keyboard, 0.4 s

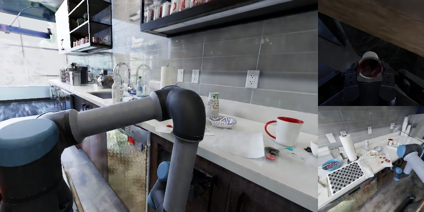R 261 529 687, 77 47 43, -63 42 65, 39. Camera 287, 1 22 98, 100 -4 0

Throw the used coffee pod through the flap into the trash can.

> x32
